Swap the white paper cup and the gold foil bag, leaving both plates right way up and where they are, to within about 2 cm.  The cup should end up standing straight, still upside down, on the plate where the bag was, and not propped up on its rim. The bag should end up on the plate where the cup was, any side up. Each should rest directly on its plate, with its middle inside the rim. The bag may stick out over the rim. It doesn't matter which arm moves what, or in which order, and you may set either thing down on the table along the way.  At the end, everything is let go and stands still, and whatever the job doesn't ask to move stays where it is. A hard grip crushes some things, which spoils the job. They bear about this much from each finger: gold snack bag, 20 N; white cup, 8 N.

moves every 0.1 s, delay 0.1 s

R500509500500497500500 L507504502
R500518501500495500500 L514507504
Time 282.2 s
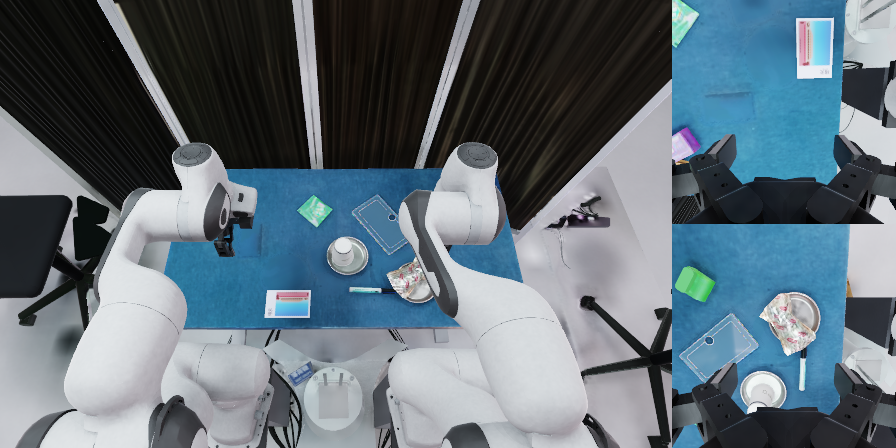C561 R563719364501600504499504400085e561638243 L437725362501600499499499400085e435637244

R501540502499488500500 L530515509
R501560502498483500500 L544523512
R501580502497477500500 L560534516
R502593503496474500500 L569542519
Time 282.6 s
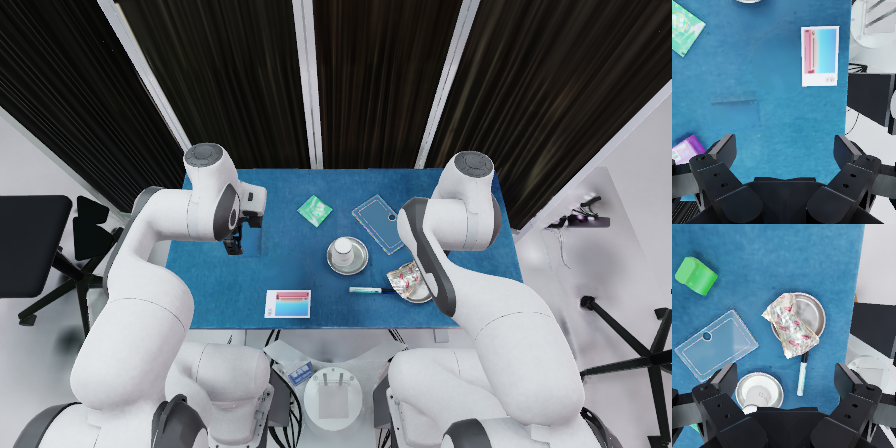C561 R563728365500600505509505401085e562637246 L444726364501600501498501400085e436636247

R502596503495472499500 L573547520
R503594503495472498500 L574548521
R503582503495474498500 L574546523
R503571503496476498500 L575543525
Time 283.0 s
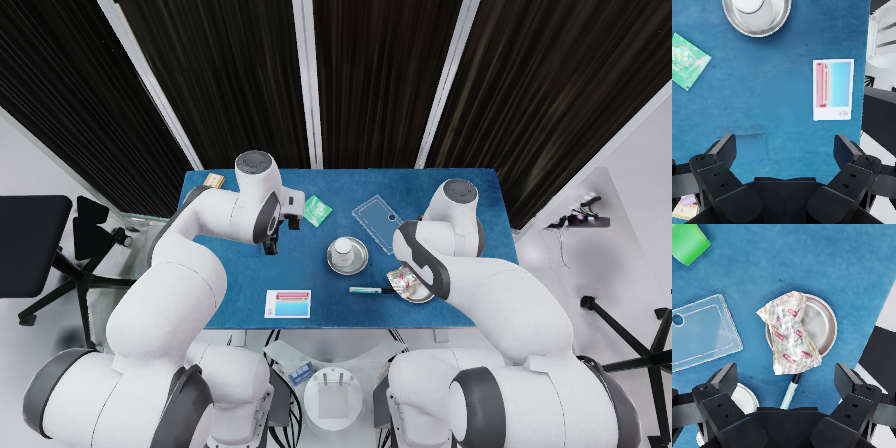C561 R563753366499600504534504406085e564632261 L464738370500600501497501400085e437632260

R503553502496482499500 L577542526498498500500
R503540501497487499500 L578542526
R502525501498492499500 L574541525
R502513501499495499500 L568540524
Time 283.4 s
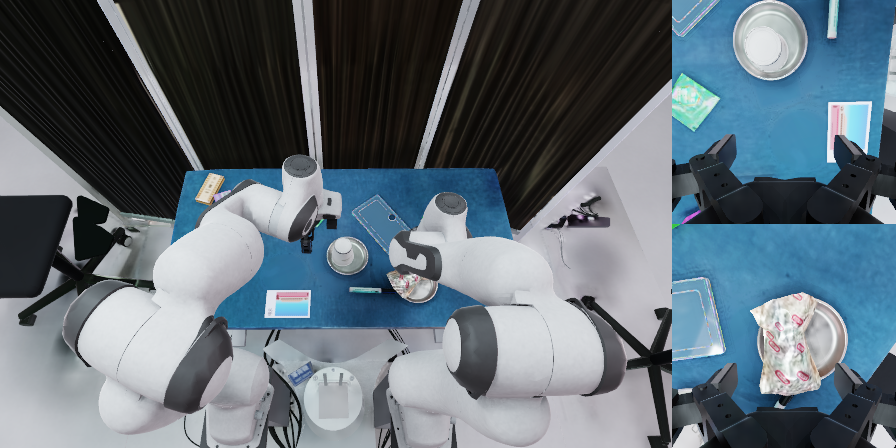C561 R564768367499600501549501413085e564630277 L485748376500600502498502400085e442630279

R502507501499496499500 L558535522
R502504501500497499500 L549531520
R502504501500497499500 L537524516
R502504501499497499500 L528519513
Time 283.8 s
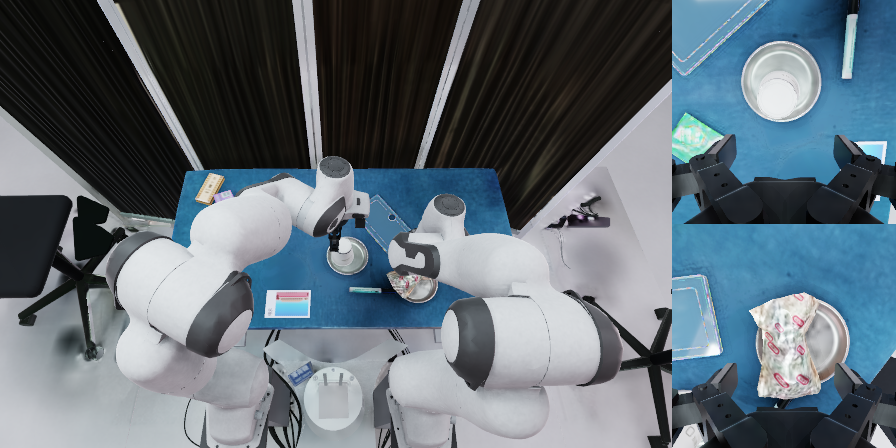C561 R564770367499600500550501413085e564630280 L502757381500600500498500400085e447632296

R502504500 L517512509
R501504500 L510508506
R501503501 L506505503
R501502502 L504504502
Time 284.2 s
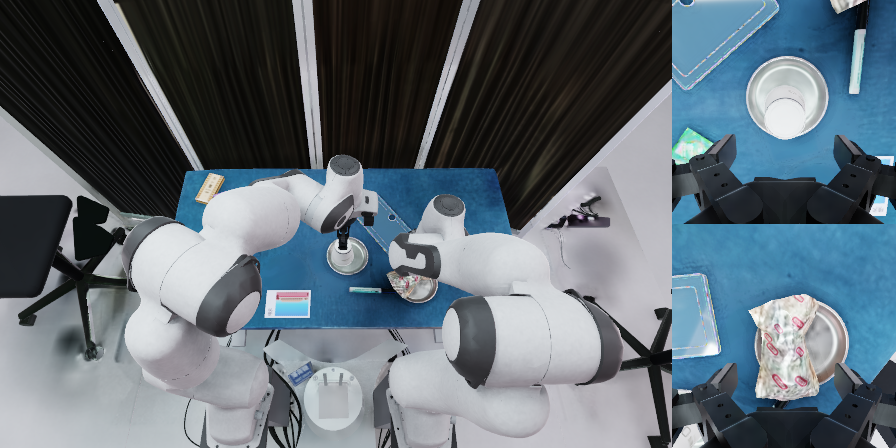C561 R564771366499600500552500415085e565630280 L507760384501600499498499400085e449634302

R501501502 L503505501
L503505501
L504505501
L504504501
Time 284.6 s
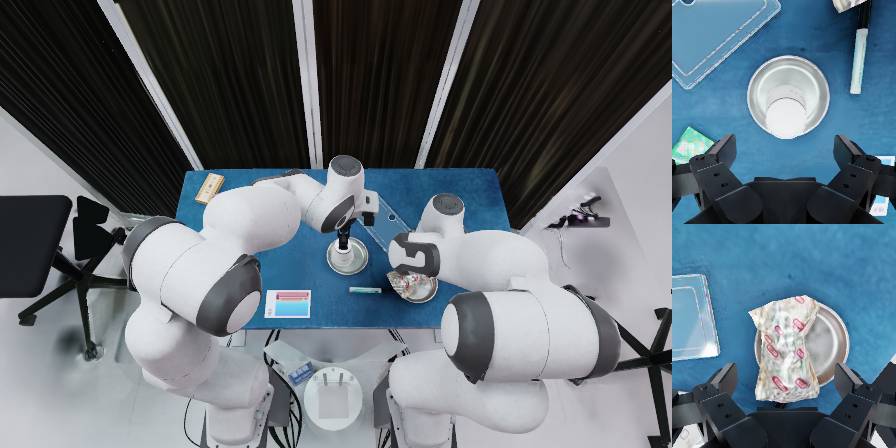C561 R564771367500600499552500415085e564630282 L507760384500600500499500400085e449634303

L503503501
L501502501
hold
hold
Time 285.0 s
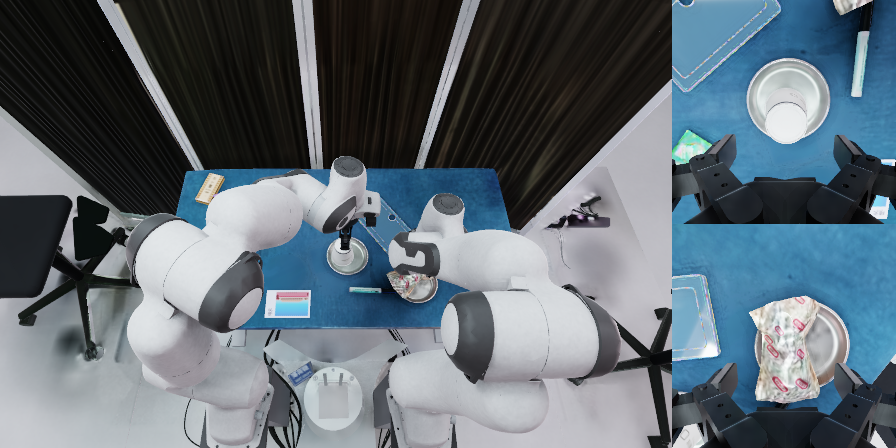C561 R564771367500600499552500415085e564630282 L508761384500600499499499400085e450634304

L499499500
L498499500
L498499500
L498499500
L498499500
L498499500
L498499500
L498499500
L498499500
L498499500
L498499500
L498499500
hold
R501506499502500501500 L498508499
R503513498504500502500 L497517497
R504527497507501505500 L497533497
R504540495508501507500 L498549496
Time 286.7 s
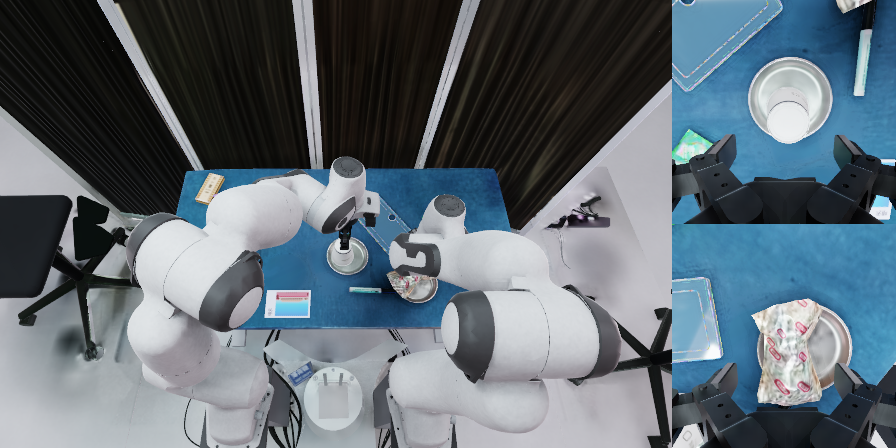C561 R565772368499600503553503415085e565630283 L507762385500600500499500400085e450635305

R501548495507501507500 L499553496
R500551497505501504500 L501551496
R499545500 L503540497
R499539504e469516563 L504531498
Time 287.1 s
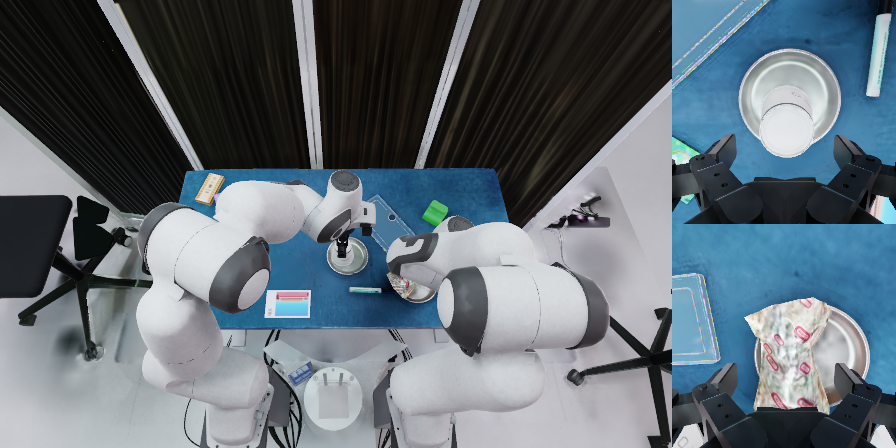C561 R565782366490599511551515415085e564631293 L506775384500600500499500400085e451637312

R499532507e472516554 L505519499
R499528509 L505510499
R499520508 L505505499
R499514506 L505504500
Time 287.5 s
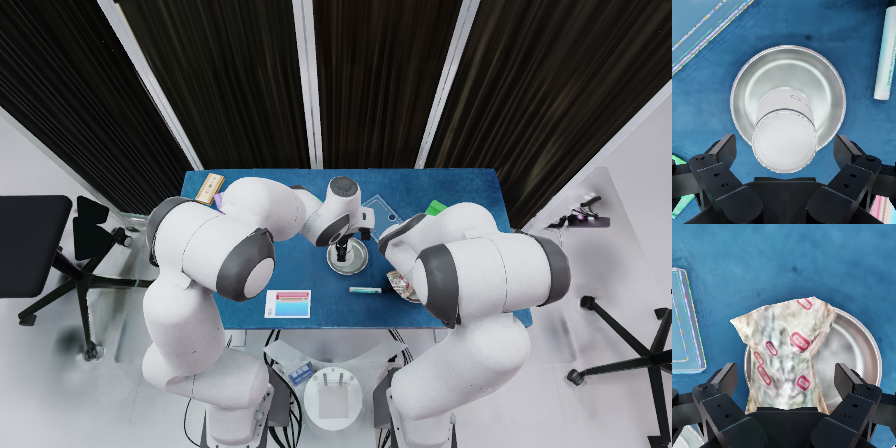C561 R565789366491599512552515416085e557634305 L506780384500600500499500400085e452640316

R500509504 L504504500
R500506503 L504504500
R500505502 L504504500
R500505502 L504503500
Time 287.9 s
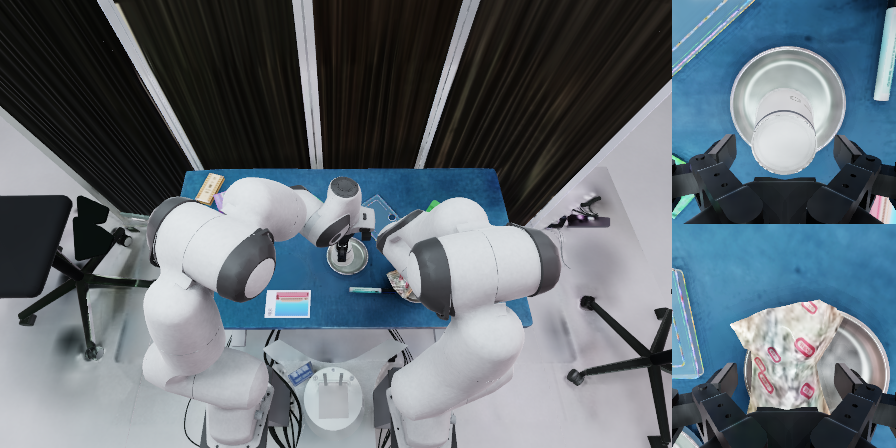C561 R565791367491599511552514416085e556635308 L506780383500600500499500400085e452640316

R500505501 L503503501
R501505501 L501502502
R501504501 L500502502
R501502501
